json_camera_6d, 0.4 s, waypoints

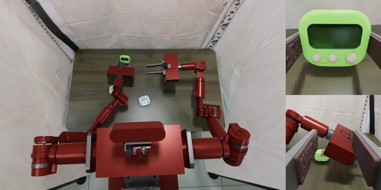R 35 -148 1100, -99 6 9, -3 -95 30, 38. L -121 -237 1275, 12 -75 65, 99 10 -7, 69. Camera 1202, -1 -30 -95
{"right": {"position": [0.035, -0.148, 1.100], "rotation": [-0.105, -0.299, -0.949, -0.035, -0.952, 0.304], "gripper": 0.038}, "left": {"position": [-0.121, -0.237, 1.275], "rotation": [0.017, -0.657, -0.754, 0.992, 0.104, -0.068], "gripper": 0.069}}

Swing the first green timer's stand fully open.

{"right": {"position": [0.035, -0.148, 1.099], "rotation": [-0.112, -0.305, -0.946, -0.034, -0.950, 0.311], "gripper": 0.038}, "left": {"position": [-0.119, -0.236, 1.285], "rotation": [-0.009, -0.657, -0.754, 1.000, 0.011, -0.021], "gripper": 0.054}}
